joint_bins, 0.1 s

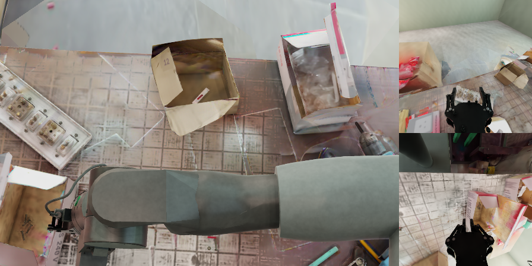R joints 83 4 -96 -99 -9 4 65, 271 172 83, 4 36 -93, 0 93 36, 13. L joints 12 64 -22 -125 -81 54 13, 471 333 212, 80 -23 -56, -26 -96 2, 70. Camera 149 -22 949, 31 3 -95, 9 -100 0

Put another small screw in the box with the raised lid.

129 133 126 123 128 123 128 41 128 128 128 128 128 128 128 255
